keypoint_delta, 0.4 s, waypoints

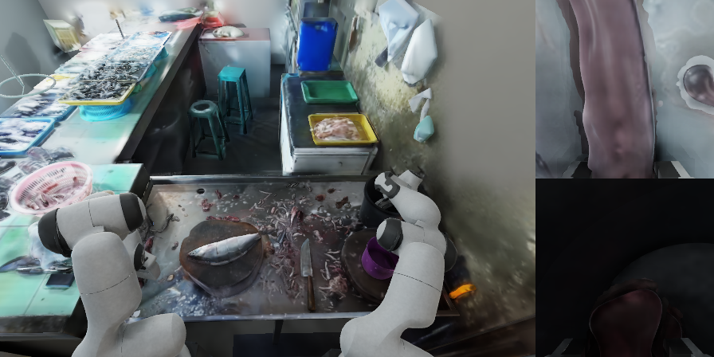R 585 1055 743, -35 93 -9, 77 34 53, 45. L -568 1117 410, -6 95 -32, 99 0 -17, 36. Camera 1129, 1 73 68, 100 -1 0

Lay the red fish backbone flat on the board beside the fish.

R503519506502502504508501512 L500500500495500501504500499
